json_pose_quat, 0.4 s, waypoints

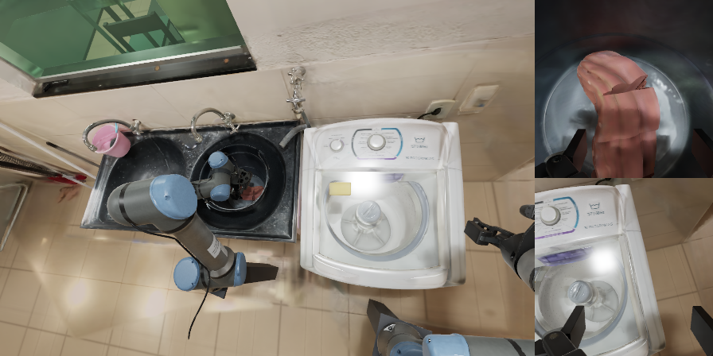R 369 -434 438, 50 2 -87, 0 -100 -2, 87. L 405 407 -78, -13 -5 -99, -99 0 13, 87. Camera 192 -156 1120, 23 35 -91, 30 -91 -28
{"right": {"position": [0.369, -0.434, 0.438], "rotation": [0.010, -0.966, 0.003, -0.258], "gripper": 0.087}, "left": {"position": [0.405, 0.407, -0.078], "rotation": [0.066, 0.705, -0.705, -0.028], "gripper": 0.087}}

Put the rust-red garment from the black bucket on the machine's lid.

{"left": {"position": [0.409, 0.477, -0.091], "rotation": [0.065, 0.701, -0.705, 0.086]}}
